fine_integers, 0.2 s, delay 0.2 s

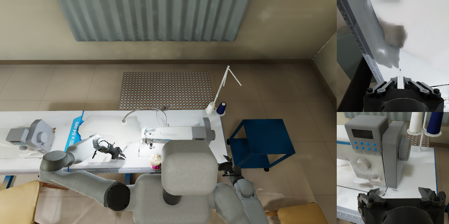R 286 -334 177, 76 21 -62, 26 -96 -1, 89. L 334 318 41, -12 -49 -87, 97 -23 -1, 15. Camera -116 31 1414, 53 -3 -85, -2 -100 2
28588,-33402,17668,-26967,-3576,-13069,8940,33367,31800,4139,21648,17151,-5849,1499

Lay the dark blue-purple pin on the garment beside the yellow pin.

28588,-33403,17668,-26967,-3575,-13069,8940,33542,31659,3403,22331,16406,-6026,1500
